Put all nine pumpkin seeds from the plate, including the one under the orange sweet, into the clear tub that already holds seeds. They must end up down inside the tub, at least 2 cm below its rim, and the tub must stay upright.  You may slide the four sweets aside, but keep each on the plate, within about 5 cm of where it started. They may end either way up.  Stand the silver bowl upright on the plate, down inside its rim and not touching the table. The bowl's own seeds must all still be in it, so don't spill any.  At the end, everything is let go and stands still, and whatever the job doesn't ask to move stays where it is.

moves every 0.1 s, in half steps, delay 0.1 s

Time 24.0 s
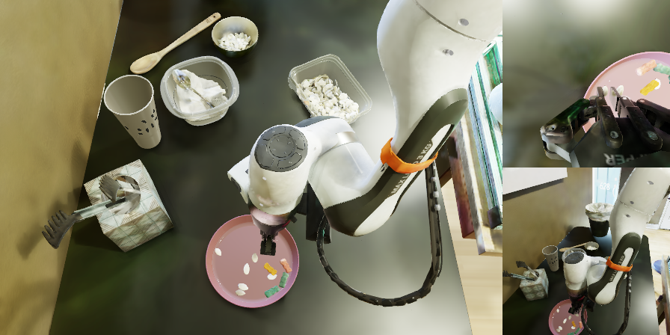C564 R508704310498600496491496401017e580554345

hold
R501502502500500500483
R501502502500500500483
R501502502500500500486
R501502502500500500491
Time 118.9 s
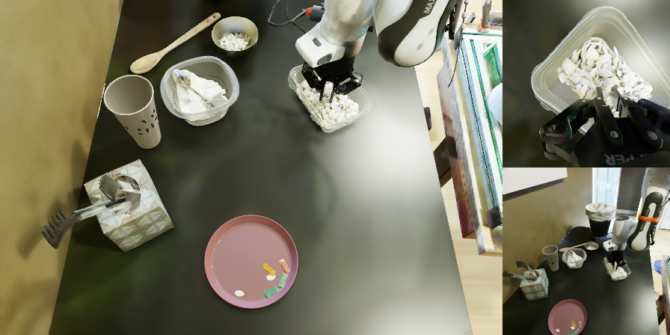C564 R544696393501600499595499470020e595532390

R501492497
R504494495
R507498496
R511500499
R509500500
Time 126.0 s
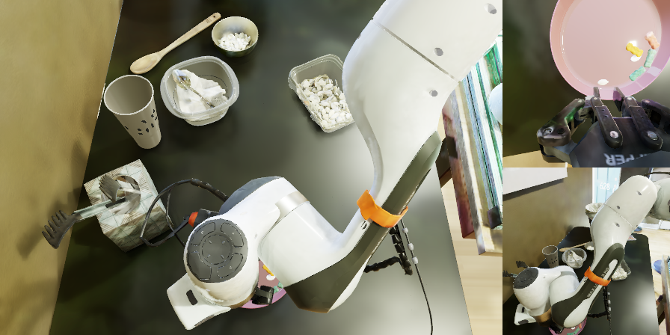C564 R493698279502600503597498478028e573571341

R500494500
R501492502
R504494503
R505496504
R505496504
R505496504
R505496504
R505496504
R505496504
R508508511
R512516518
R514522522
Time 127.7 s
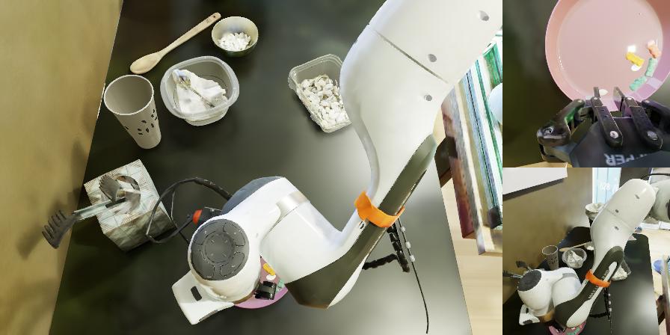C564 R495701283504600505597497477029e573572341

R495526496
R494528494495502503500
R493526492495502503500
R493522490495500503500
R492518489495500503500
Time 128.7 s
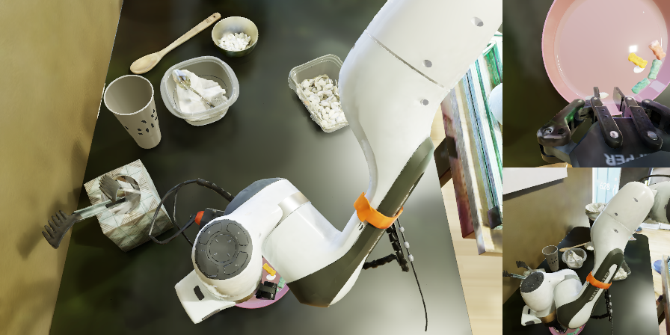C564 R495704283503600504597498477029e573573341

R495506496
R495502498
R496502497
R497502499
hold
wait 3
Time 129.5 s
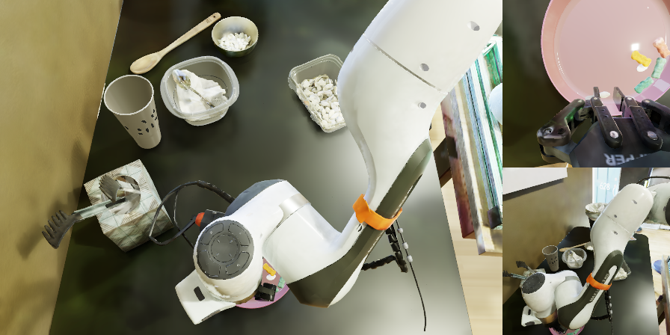C564 R494704282502600503597499477029e572574341

R500502500499500498471
R500502500499500498471
R503502501499500498475
R504502500499500498481
R504502500499500498481
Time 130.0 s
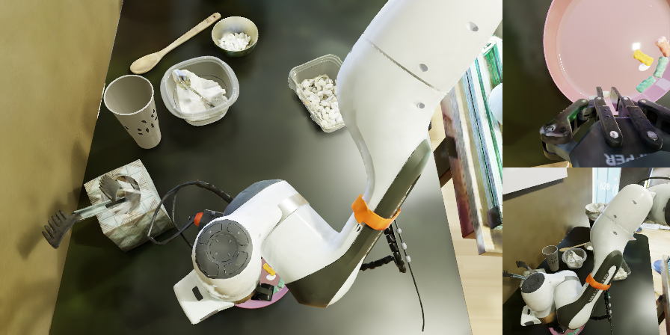C564 R493704282502600502597499477020e572573341

R504502500499500498481
R504502500
R504502500
R504502500
R504502500
R504502500
R504502500
R504502500
R504502500
R504502500
R512460518
R520416537
R531404563500506500490
R536396583500512500490
R542400595501518502490
R539420577501516502490
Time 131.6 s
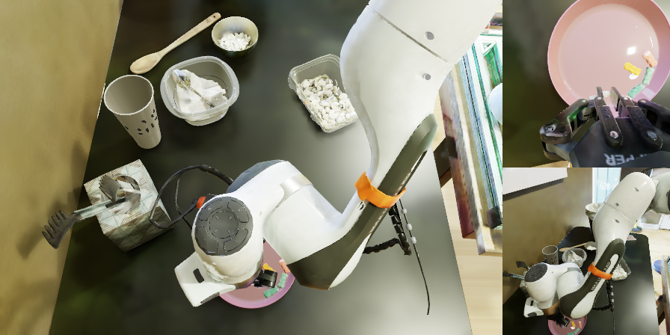C564 R496697290504600502596497473020e574566346

R544436578500518504490
R546446582500520504490
R549450592500524504490
R539452581501522506490
R538450584501522506490
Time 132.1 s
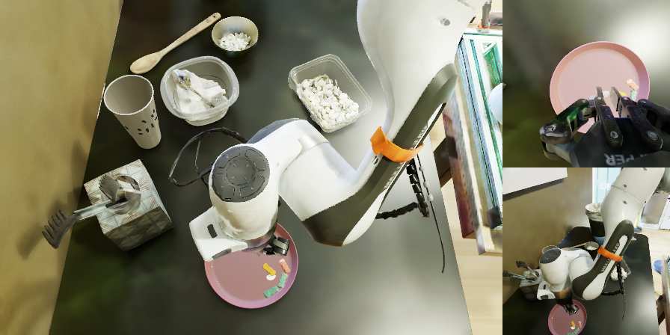C564 R503693305505600502593496463020e577553353

R539448586499522507490
R543448593499524507490
R536450579499522507490
R536448583501522506490
R537448585501524506490
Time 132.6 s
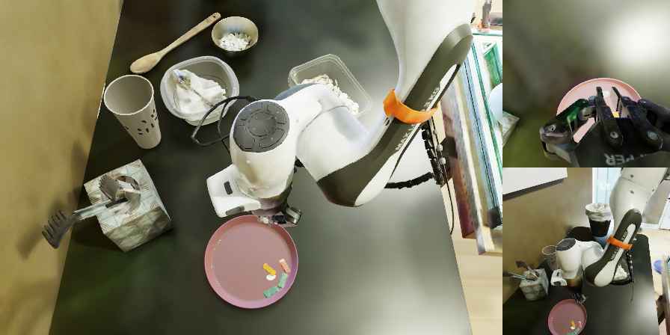C564 R508691318505600501589496454020e581546359

R540448592501524506490
R533450578499520507490
R534450579500522509490
R536450583500524509490
R539450590502526508490
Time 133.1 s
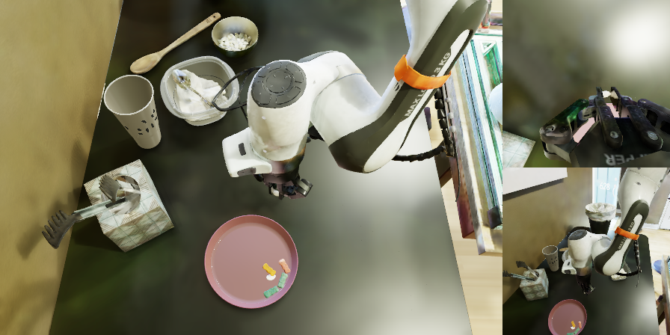C564 R514689331505600501583497444020e585540364

R534452575501520506490
R533450578499522507490
R534450579499522507490
R537450589500524509490
R529454575500520509490
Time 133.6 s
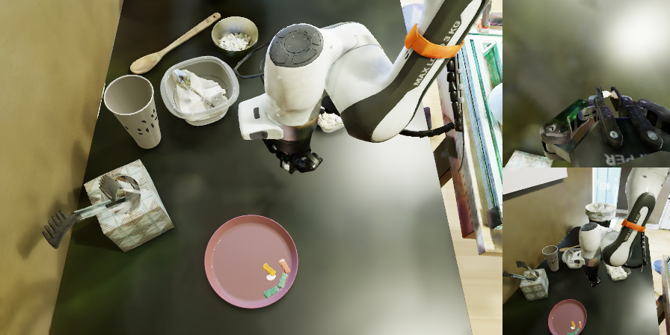C564 R521687347505600501575497434020e590534369

R531454579500520509490
R534454579499522507490
R536452587499524507490
R528454573501518506490
R530456577502518508490
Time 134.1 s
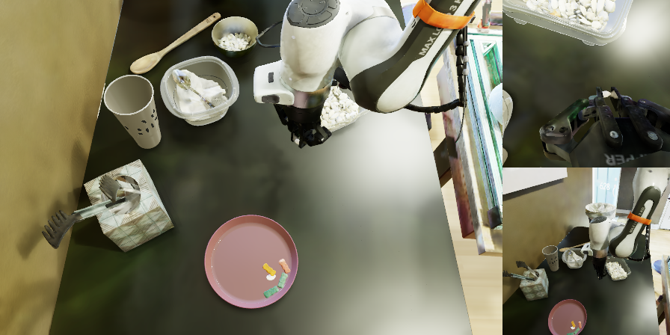C564 R527685361505600500566497425020e595530373

R531458579500518509490
R536460587500520509490
R529460575500516509490
R529460580500516509490
R529462580500518509490
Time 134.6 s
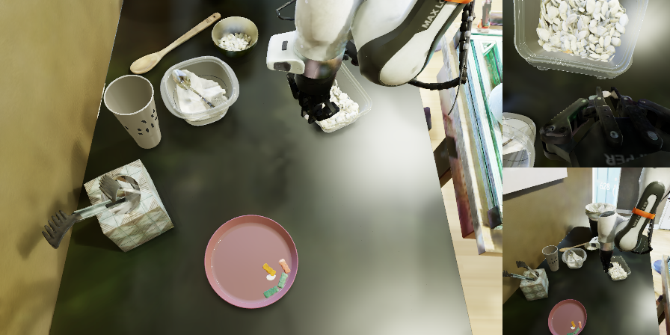C564 R532684373504600500558498419020e599527377

R533462587500520509490
R528464573502516508490
R528476573502518508490
R528488573502520508490
R528498578500520509490
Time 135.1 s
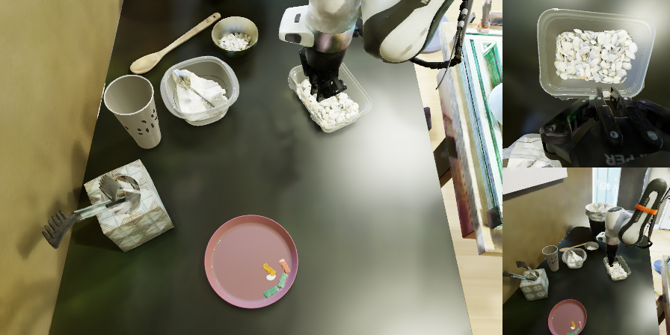C564 R538684388504600500547498412020e602526381

R521498564500516509490
R511512546501514506490
R501522527501512506490
R496528514501512506490
R492528511501512506490
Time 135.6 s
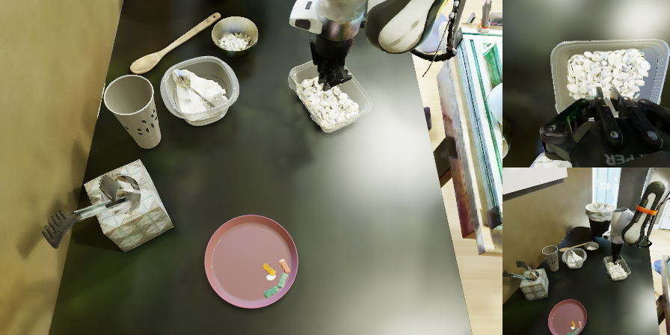C564 R543690395503600499541498409020e600528384

R491524512501512506490
R486516512501512506490
R483510514503510505490
R481506515504510507490
R479504516504510507490
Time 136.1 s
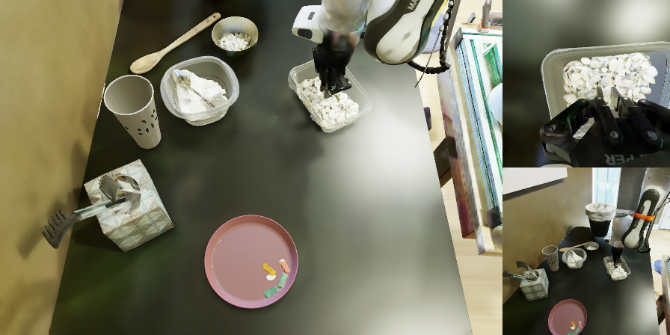C564 R544695395503600499538498407020e595531386

R478504514504510507490
R479500511503508505490
R478494510503506505490
R477490508503506505490
R477486508504506507490
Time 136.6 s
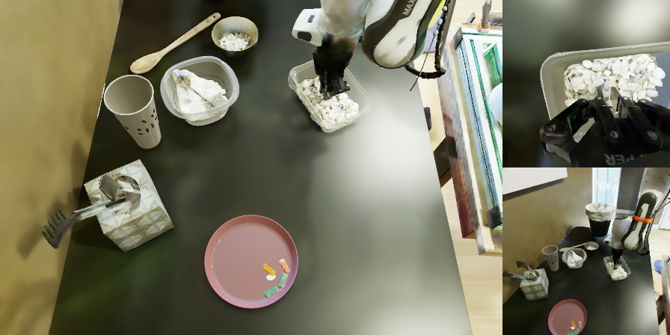C564 R544697396503600499536498407020e593533386

R480484509504506507490
R483486507503504505490
R490488503
R496490502
R500490500
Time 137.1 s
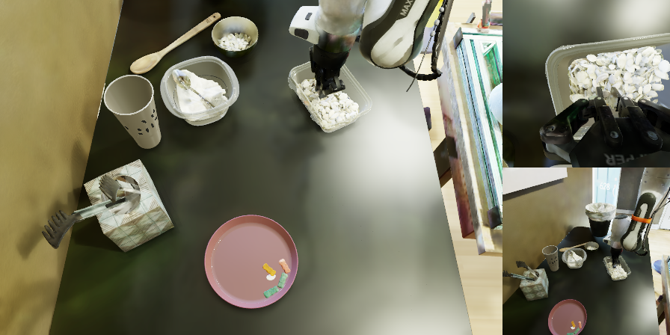C564 R541696397501600500534500406020e593533386

R503492501
R504494500
R506496499
R508498498
R508498498
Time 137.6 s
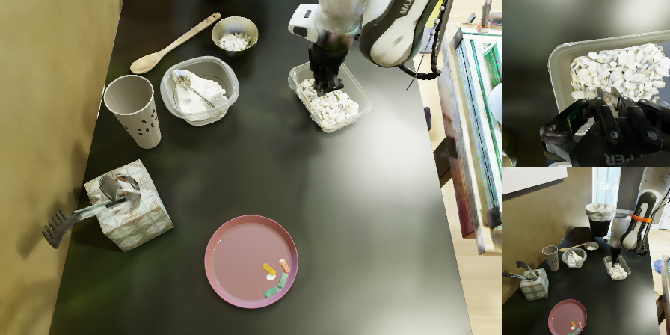C564 R540696397500600500534500406020e594533385

R508498498
R506498499
R502500499
R500500500
hold
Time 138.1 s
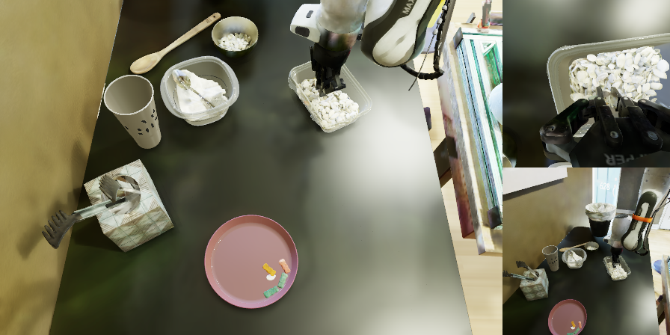C564 R541695397500600500534500406020e594532385

hold
R500500500500500500514
R500500500500500500507
R496454493500510500507
R493406483500522500500
R484398458500528500500
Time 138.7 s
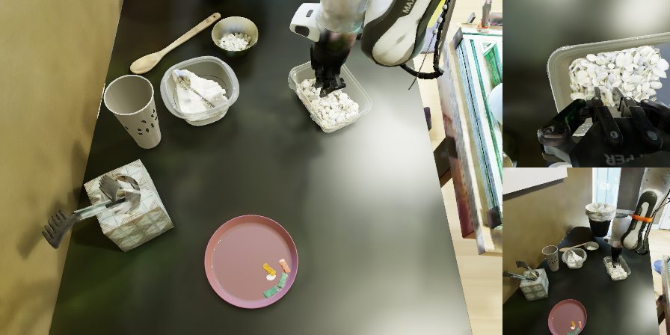C564 R541693396501600500530500405026e597530384

R480404433501528502500
R480428416499528503500
R489460433501520502500
R487484434500520500500
R483500434500522500500
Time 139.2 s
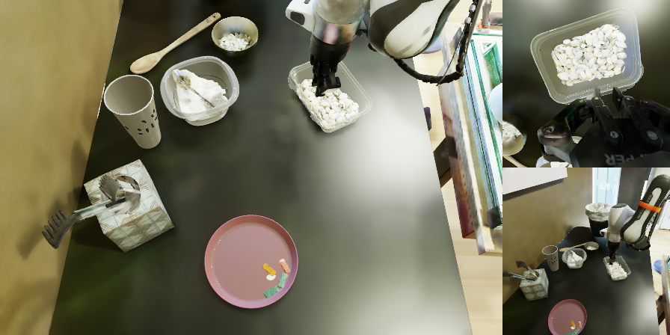C564 R536679383499600500516500401026e606523377

R475506425500524500500
R474508439502520499500
R467510434502520499500
R460514431502522499500
R455518424502522499500
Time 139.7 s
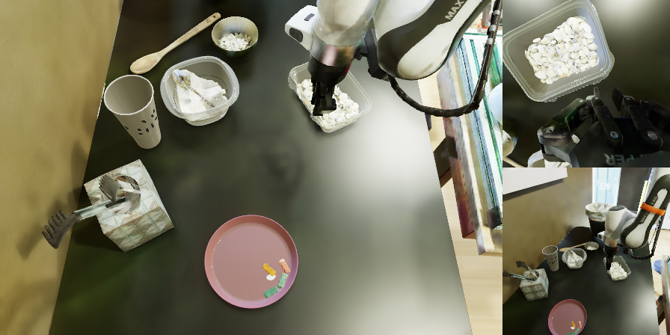C564 R534678370498600500503500400026e606523371

R460520438502518499500
R459526436502518499500
R457528432502522499500
R452530424502524499500
R459530436504520498500
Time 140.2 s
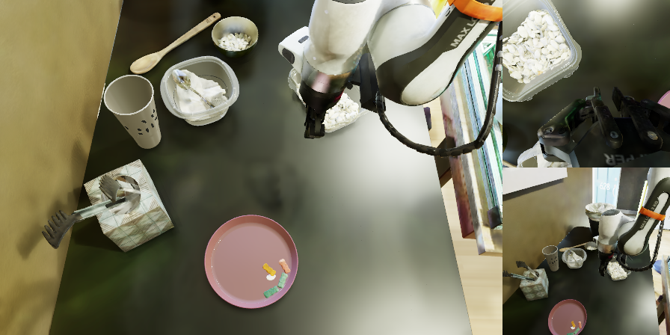C564 R528679356497600500490500400026e603525366

R457532432504520498500
R456532431504520498500
R452534424504522498500
R457532437504518498500
R455534433502520499500
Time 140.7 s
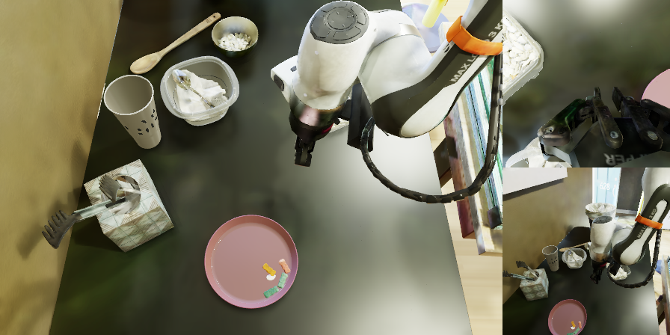C564 R523680341497600501478500402026e599529359

R456536431502522499500
R451536422502524499500
R458534434504520498500
R458536430504520498500
R457538428504522498500
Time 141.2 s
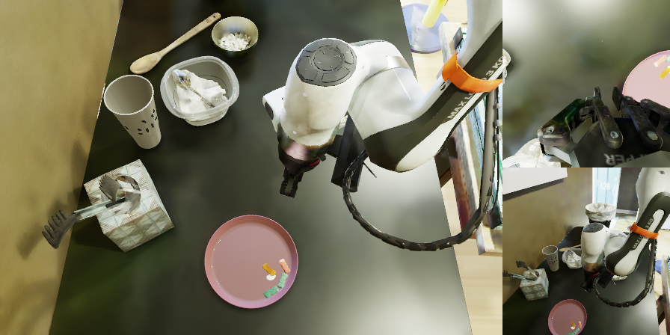C564 R518682328497600501467500406026e596533352

R452538419504524498500
R458538434504520498500
R456542431502520499500
R455546429502522499500
R453550425504522498500
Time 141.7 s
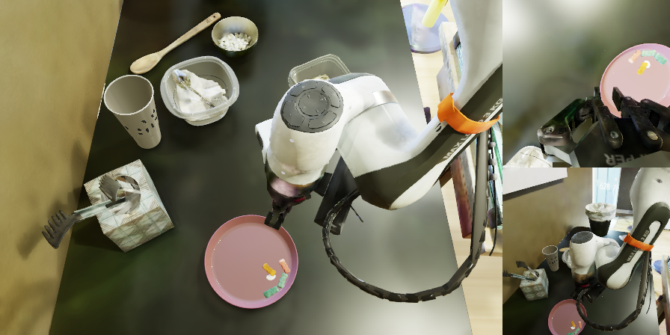C564 R513684314497600501455499411026e593538345

R459548436504518498500
R462554443504518500500
R465556453504516500500
R468556462504514500500
R471554468504512498500
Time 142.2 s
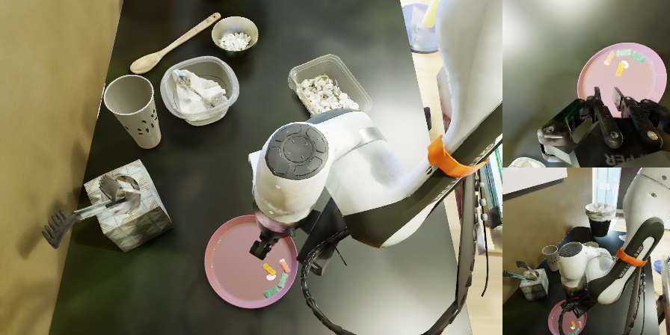C564 R509688303496600502446499416026e590544339

R475550475504512498500
R478544480504510498500
R480542484502508499500
R483540484502508499500
R483538486504506498500
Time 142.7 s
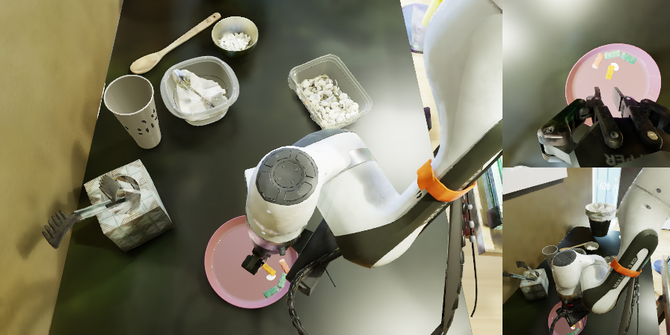C564 R506692298497600502442499419026e589549335

R485538485504506498500
R486536487504506498500
R487534493
R490532499
R490530503
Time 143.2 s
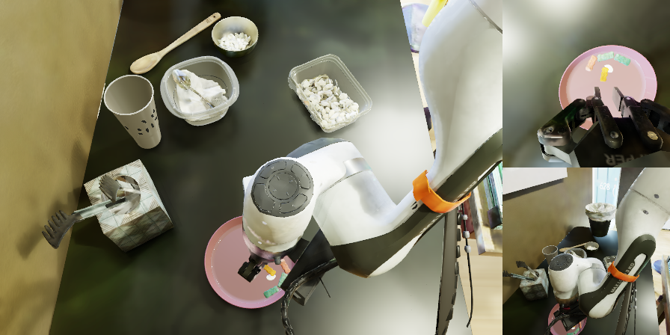C564 R505693296497600502440500420026e588551334

R493528504
R493528504
R494526501
R495520498
R496510497
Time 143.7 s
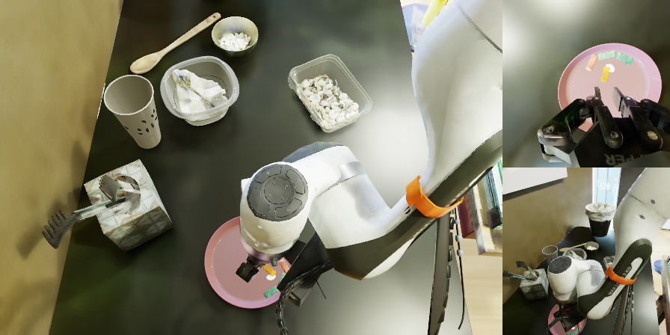C564 R505696296498600503439501420026e587553333

hold
R500496500
R501494502
R504494503
R504496503
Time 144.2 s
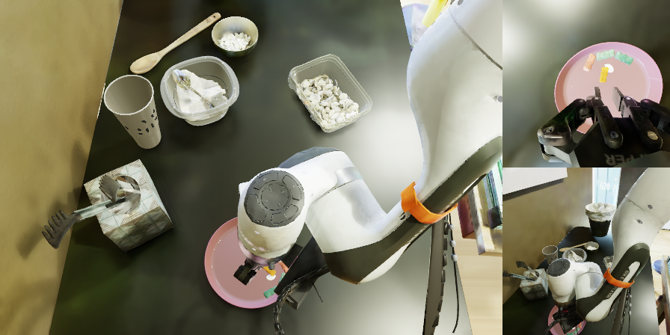C564 R504697296497600503439501421026e586555332

R504496503
R505496502
R505496502
R505496502
R505496502
R512506496498508501500
R516514491498514501500
R519520490498518501500
R517520489499516503500
R508524493499510503500
R501526497498506505500
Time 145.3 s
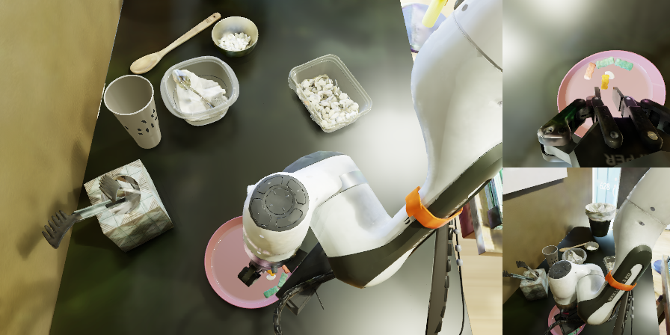C564 R508699294499600503433502426026e587555331

R494530501498504505500
R492534502498502505500
R491534500
R490530499
R489524497
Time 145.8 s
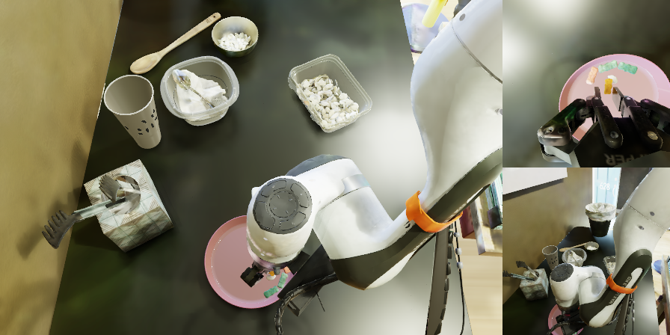C564 R508701295499600503432502427026e587556330

R486518496
R486514494
R486514494
R488514495
R492512498
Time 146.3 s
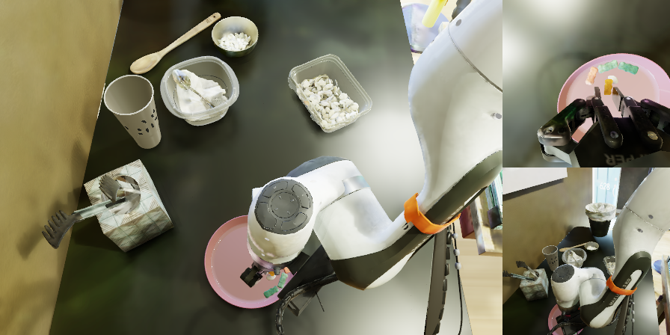C564 R507703295498600503432500427026e586557330

R494508497
R495502496
R496498497
R499496498
hold
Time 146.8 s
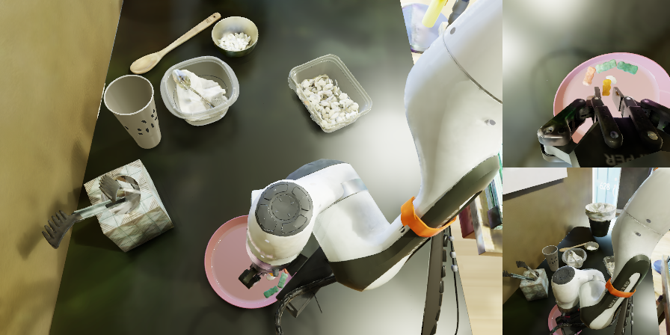C564 R506704294496600502432499427026e586558330

hold
hold
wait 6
R503500501502500499474
R503500501502500499474
R503500501502500499477
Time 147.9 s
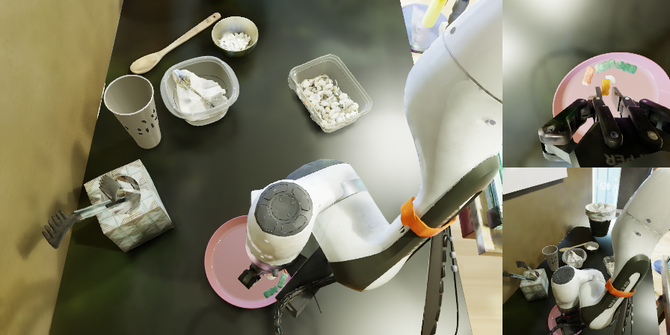C564 R506704294497600502432499427013e586558330

R501500502500500500488
R500500500500500500493
R500500500500500500493
R500500500500500500493
R500486500
R500474500
R501468502500484500493
R503462505499470498493
R507466517501456497493
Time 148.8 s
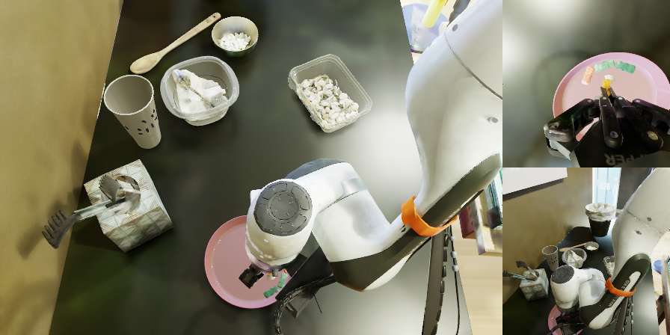C564 R506702294497600502435499424007e586557331

R511474528501448497493
R515484537500446496493
R517490541500446496493
R515490533499458498493
R512496523497456499493
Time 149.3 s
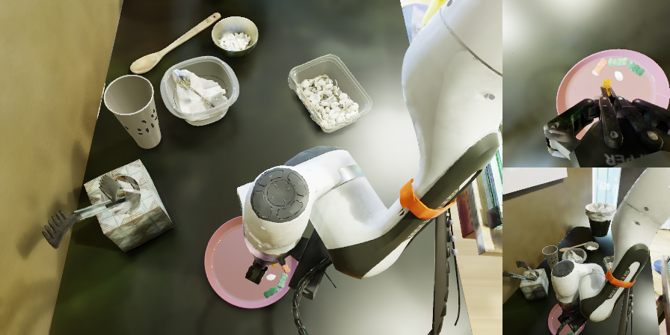C564 R507700298499600502458501409007e585555334

R510500515497454499493
R508498507498462501493
R503502505496460502493
R502506504496454502493
R499510503496448502493
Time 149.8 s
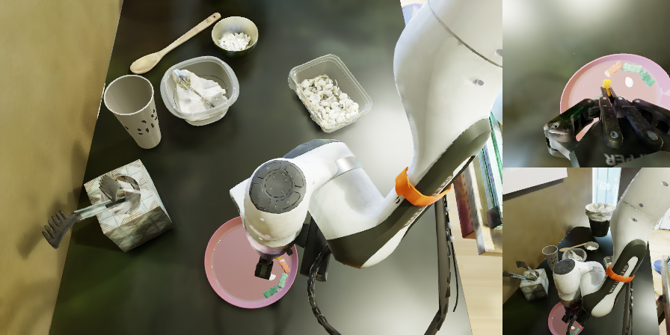C564 R509701300501600501479502402007e583555338

R497514504496444502493
R496512505496458502493
R495510503496472502493
R494508501497484504493
R492506498497490504493
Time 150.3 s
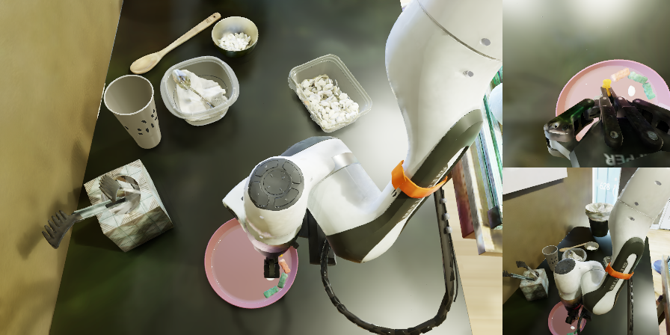C564 R509702301502600501500501400007e581555340

R492506498497492504493
R492506498497492504493
R493506499497494504493
R494504501
R496502502
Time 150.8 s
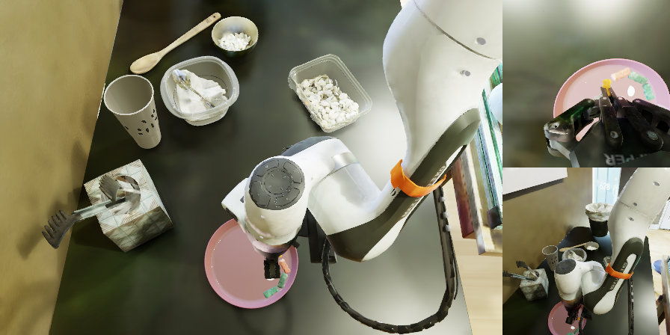C564 R508703300501600500503500400007e581556341

hold
hold
hold
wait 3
R502498499500500500514
R502498499500500500513
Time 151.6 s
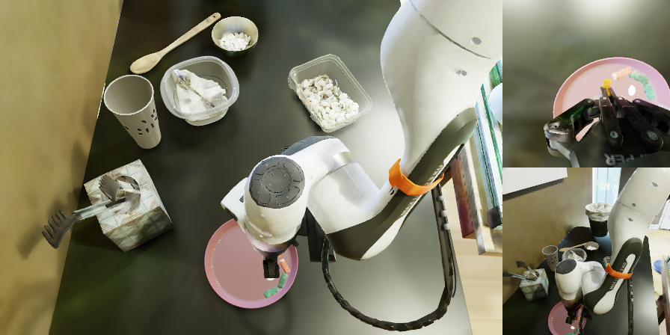C564 R508703300501600500504499400012e580556341

R502498499500500500512
R501498502
R500478496
R497460490
R494456476504494503500
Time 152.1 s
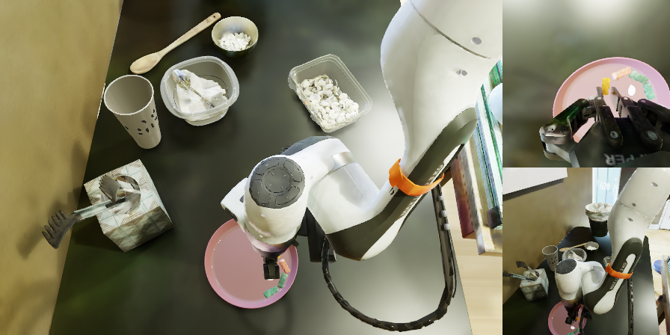C564 R508703300500600499504499400020e581556341

R494460467505488502500
R496470463507484501500
R499482473507488501500
R495488478507488501500
R492492486507490501500
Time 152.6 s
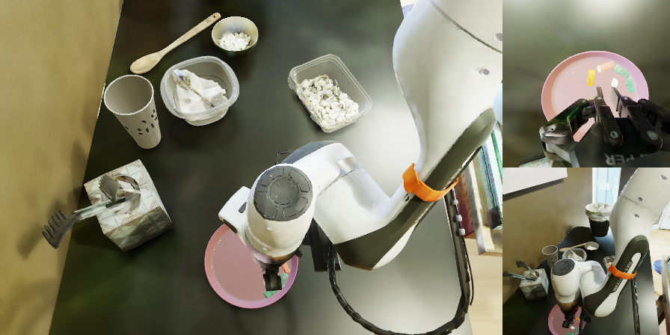C564 R507698293497600500511500401020e582554340

R489492488509490500500
R488494486509490500500
R488496486509490500500
R487498484507490501500
R486502487507490501500
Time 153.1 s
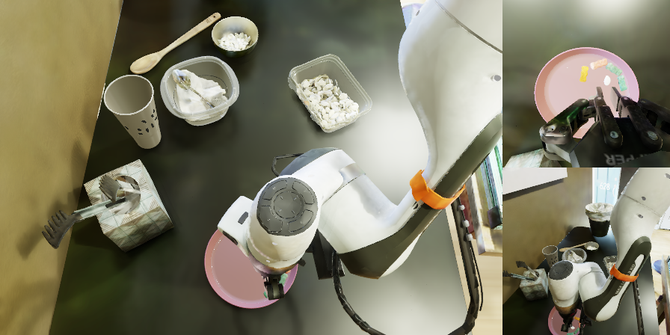C564 R507696290496600501517502402020e583554338

R487504493506494499500
R490506499506496499500
R489508501506498499500
R490506503506498499500
R491506500505498497500
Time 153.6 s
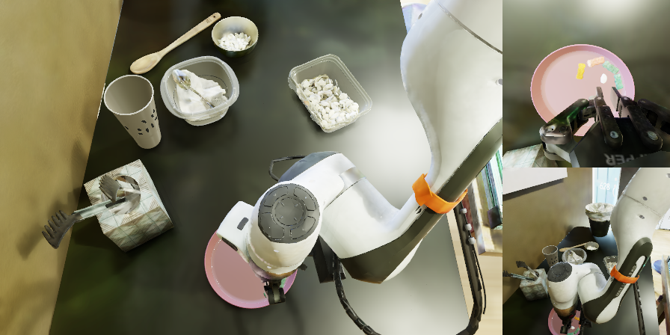C564 R506696289496600502519503402020e583554337

R493506499
R495504498
R496504500
hold
hold
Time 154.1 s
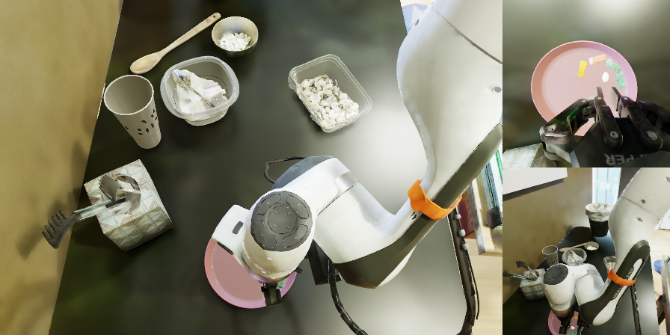C564 R505697289497600504520505402020e583556336

hold
R504498498
R504498498
R504498498
R504498498
R504498498
R504498498
R513506500500494500500
R521514500500490500500
R527520499500488500500
R523520501498490501500
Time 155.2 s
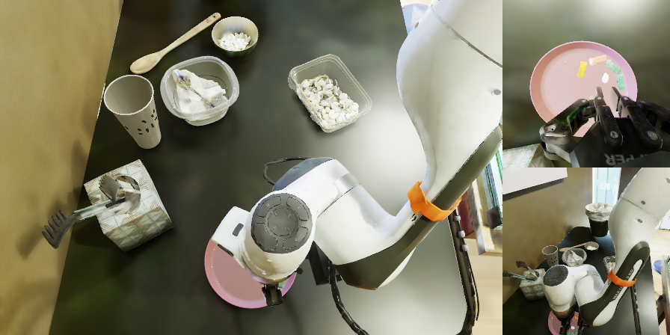C564 R507698289498600505524505403020e583556336

R514522501498494501500
R507522501
R503524501
R499524498
R497526499497498504500
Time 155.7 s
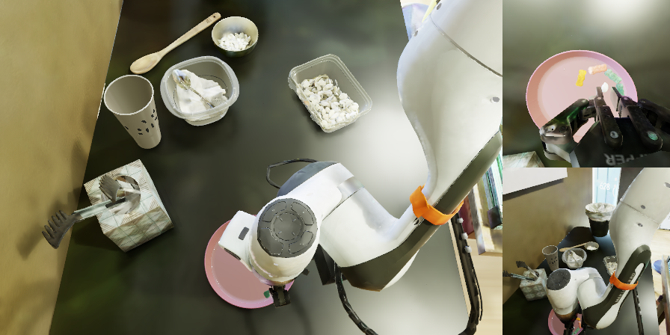C564 R509701289499600505525505403020e583557335

R496524497496498505500
R494518497496498505500
R492512498497498504500
R492508498
R492506498
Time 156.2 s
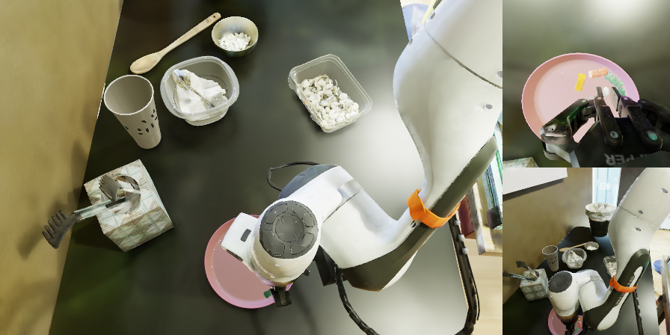C564 R509703290498600505525505403020e582559335

R492506498
R492506498
R493504499
R496504500
hold
